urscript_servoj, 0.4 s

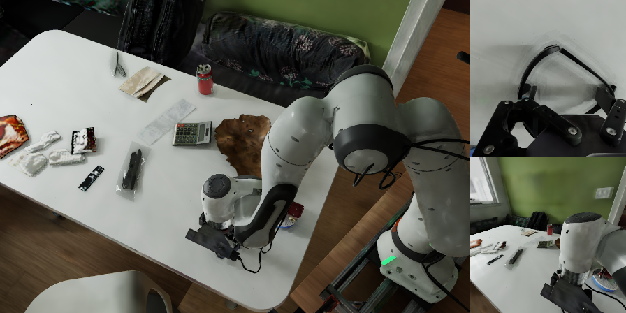R joints 34 32 5 -129 -12 162 119, 399 340 5, 0 0 -100, 94 34 0, 88. Camera 36 597 1135, 42 -36 -83, -67 -74 -1
servoj([0.5882, 0.5653, 0.0892, -2.2459, -0.2147, 2.8353, 2.0758])
rq_move(1)

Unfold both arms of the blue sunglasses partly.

servoj([0.5320, 0.4747, 0.1464, -2.2636, -0.2265, 2.7553, 1.9051])
